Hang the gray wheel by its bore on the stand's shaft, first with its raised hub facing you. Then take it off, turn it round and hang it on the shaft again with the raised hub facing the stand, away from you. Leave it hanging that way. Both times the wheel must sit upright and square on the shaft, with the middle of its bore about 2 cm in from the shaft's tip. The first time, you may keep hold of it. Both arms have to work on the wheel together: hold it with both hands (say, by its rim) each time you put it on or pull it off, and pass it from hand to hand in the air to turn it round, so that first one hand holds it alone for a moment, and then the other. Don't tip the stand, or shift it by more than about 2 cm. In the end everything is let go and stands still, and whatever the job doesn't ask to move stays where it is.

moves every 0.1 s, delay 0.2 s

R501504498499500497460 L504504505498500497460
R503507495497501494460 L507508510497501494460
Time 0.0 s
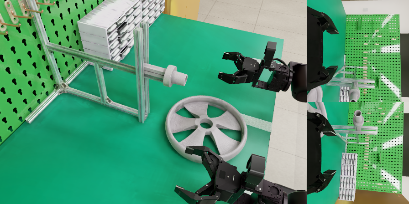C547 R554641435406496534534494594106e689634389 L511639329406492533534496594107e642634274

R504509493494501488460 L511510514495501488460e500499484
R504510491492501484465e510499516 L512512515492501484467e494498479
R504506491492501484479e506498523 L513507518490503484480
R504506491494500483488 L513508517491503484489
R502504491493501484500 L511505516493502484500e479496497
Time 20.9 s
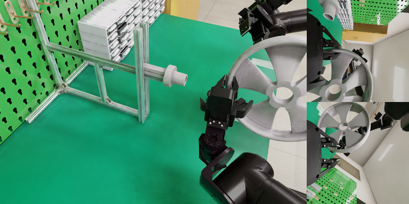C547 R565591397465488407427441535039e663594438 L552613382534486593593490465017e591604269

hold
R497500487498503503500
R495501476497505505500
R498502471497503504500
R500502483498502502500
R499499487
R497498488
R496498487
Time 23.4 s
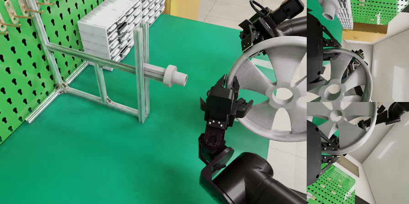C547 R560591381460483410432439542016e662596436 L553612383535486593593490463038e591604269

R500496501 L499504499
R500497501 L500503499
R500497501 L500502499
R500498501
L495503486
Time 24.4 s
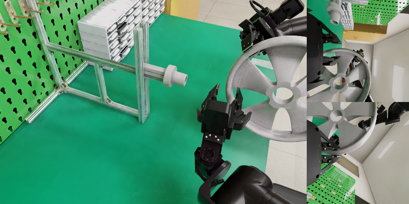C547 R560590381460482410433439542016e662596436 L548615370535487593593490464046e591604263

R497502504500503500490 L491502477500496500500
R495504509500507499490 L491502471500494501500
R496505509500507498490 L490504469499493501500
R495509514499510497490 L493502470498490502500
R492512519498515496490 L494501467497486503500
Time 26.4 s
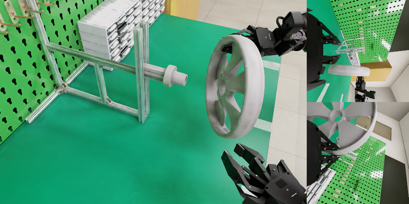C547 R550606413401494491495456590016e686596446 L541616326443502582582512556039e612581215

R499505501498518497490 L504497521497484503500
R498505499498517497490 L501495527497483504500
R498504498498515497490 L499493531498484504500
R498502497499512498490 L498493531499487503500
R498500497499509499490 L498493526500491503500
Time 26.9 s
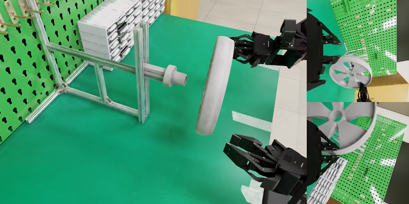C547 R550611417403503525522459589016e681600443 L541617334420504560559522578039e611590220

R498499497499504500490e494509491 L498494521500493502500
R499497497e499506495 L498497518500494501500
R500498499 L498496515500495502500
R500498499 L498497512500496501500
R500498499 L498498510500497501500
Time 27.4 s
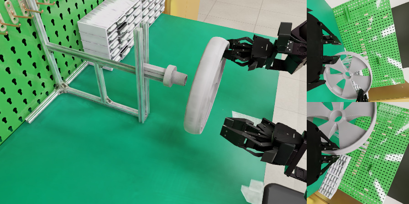C547 R549612416405505532528460587016e678603439 L540616344412502548547525584039e609604232

R500498499 L498498509
R500498498 L498498508500497501500
R500498499 L498498507500496501500e501511513
L499498507
L499499503
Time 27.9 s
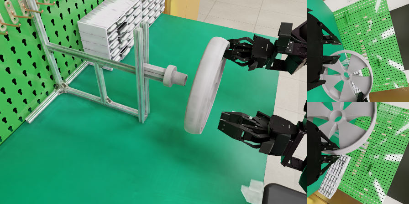C547 R549611416405504532528460587016e678603439 L539616348410501544543527586039e608608237

hold
hold
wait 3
R494500502 L486499507
R488500504 L472500513
R491498504 L478498509
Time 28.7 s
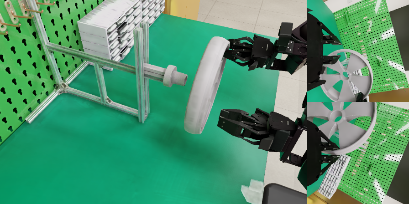C547 R549611416405504532528460587016e677603439 L538616349410501543542526587039e608610240

R491496504 L480497508
R489497504 L477498512
R491497503 L481497508
R493497502 L484497507
R493498502 L484498508
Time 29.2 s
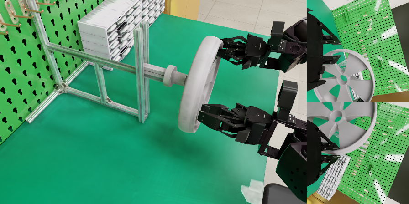C547 R544611418405504532528460587016e675603438 L526616354410501543541527587039e604611248

R494498503 L485498507
R496498502 L488497506
R497498501 L490498506
R498498500 L491498505
R498498500 L492498504
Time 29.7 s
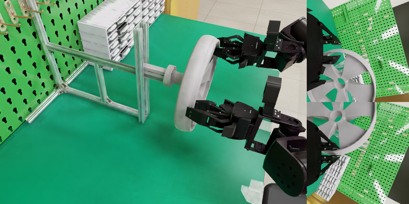C547 R542611419405504532528460587016e673603438 L520616358410501543542526587039e602611252

R498498500 L493499504
R499498500 L493498504
R499498500 L493498504
L496498503
L498499502500500500462
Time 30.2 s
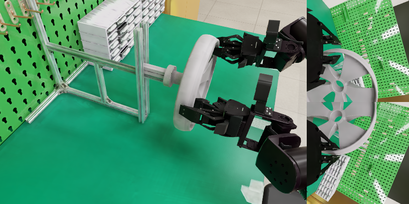C547 R542611419405504532528460587016e673603437 L516616359410501543542526587039e601611254

L499499501500500500462
L500499501500500500473
L500499500500500500485
L500499500500500500484
L500499500500500500484
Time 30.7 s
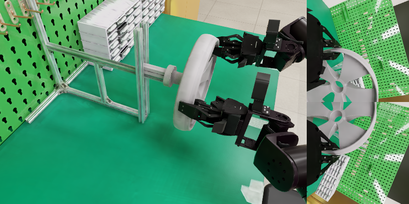C547 R542610419405504532528460587016e672603437 L516615360410501543542527587017e600611255

R498500501 L497499501
R495500502 L495499502
R492500504 L492499503
R490500505 L490499504
R488500506 L488499506
R487500507 L486499506
R492500504 L491499504
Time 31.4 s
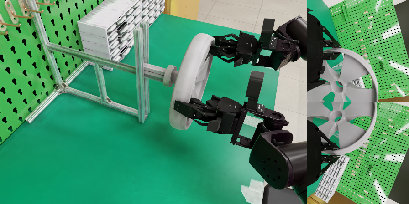C547 R538611421405504532528460587016e670602436 L512616361410502543542527587017e599611258

R493499504 L492498503
R492500504 L492499503
R492500504 L491499504
R493500504 L493499503
R494500504 L493499503
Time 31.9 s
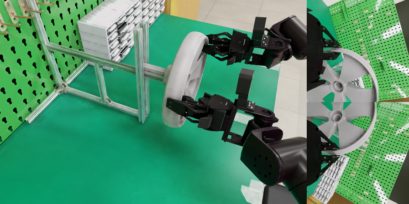C547 R533611422405504532528460587016e667602435 L508616363410502543542527587017e598611261

R493501504 L493500503
R495501503 L495500502
R498502501 L497501501
R500503501 L499502501
R500503501
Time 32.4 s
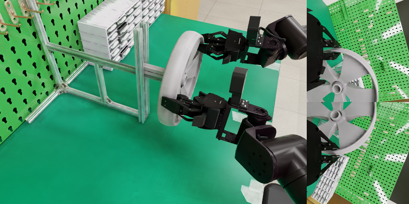C547 R531611424405504532528460587016e665602434 L505616364410502543542526587017e597610263

R500502500
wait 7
R501501500499500499523 L500500500500500500522
R501501500499500499523 L500500500500500500522
R500501501500500499520 L500500500500500500519
R500503501500500499507 L500500500500500500506
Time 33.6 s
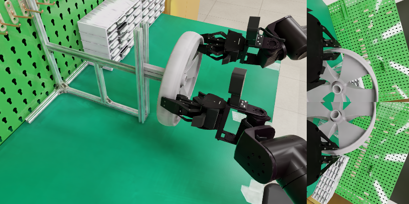C547 R531610423405503532528461588032e665602434 L505616364410501543542527587032e597611263

R500503501
R501503500
R501502500
hold
R509501495 L509500496
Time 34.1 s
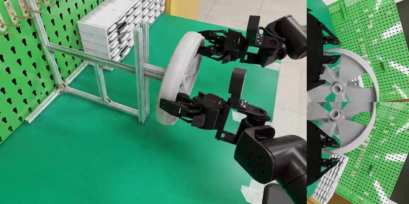C547 R531611424405504532528460587038e666602434 L505616364410501543542527587037e597611263

R518501491 L519500492
R528501487 L529502488
R533501485 L533503486
R526502488 L526503489
R522502490500500500532 L523502491500501499533
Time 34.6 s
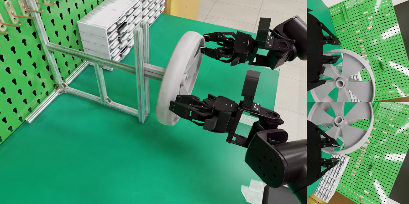C547 R539611420405504532528460587038e670602436 L513615361409501542541527587037e599611258

R521501491500500500532 L522502491500500499533
R520501490500500500524 L521502491499500500524
R517501493500500500507 L517503493499500500507
R511502494 L512502496
R509502496 L510502497
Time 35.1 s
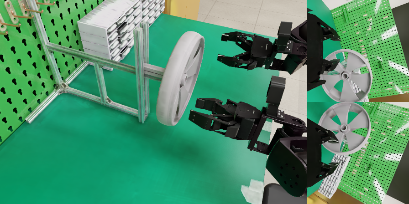C547 R549610416406503533529460587069e677603439 L523615356409501542541527587069e603611250

R509501496 L509502497
R509501496 L509502496
R508501496 L508502497
R507502496 L508502497
R507501496 L508502497
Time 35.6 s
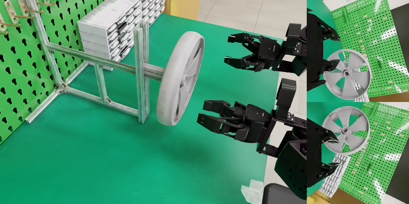C547 R554610414405503533529461587069e680603440 L528615354409501542541527587070e604611247

R506501497 L506502498
R503501498e503504498 L503502499e505503498
Re502504497 L502502500e504503500
L501502500
hold
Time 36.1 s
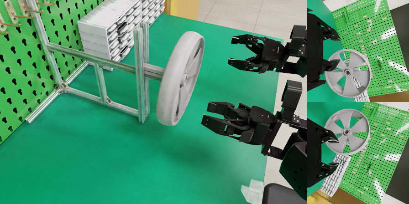C547 R556611413406504532528460587069e682604440 L530616353409501542541527587070e606612246

hold
hold
hold
hold
hold
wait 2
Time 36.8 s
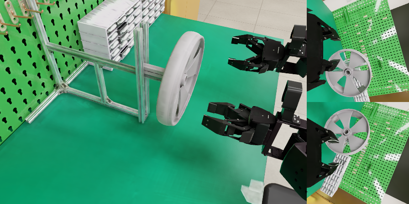C547 R556611413405504532528461587069e682604440 L530616353409501542541527587070e606612246

hold
hold
hold
hold
hold
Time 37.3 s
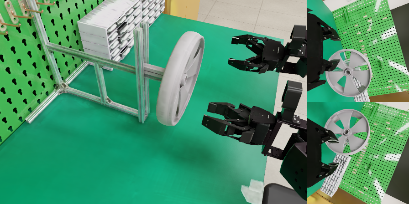C547 R556611413405504532528461587069e682604440 L530616353409501542541527587070e606612246

done
